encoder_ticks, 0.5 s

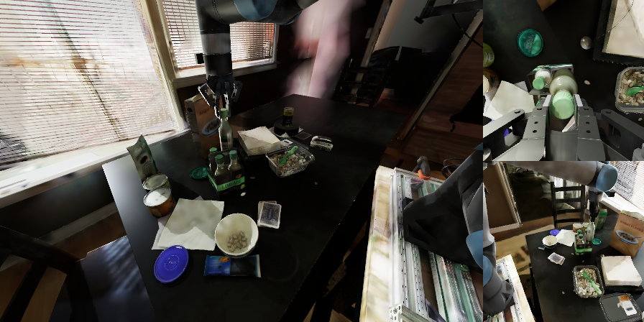R joints -186 -74 93 -109 -90 22, 600 66 291, 0 0 -100, -47 -88 0, 25. Camera 248 432 463, 50 -63 -59, -80 -60 -4
-73,1211,3106,804,1022,2295,25

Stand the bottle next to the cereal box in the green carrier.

-70,1226,3156,738,1022,2298,0
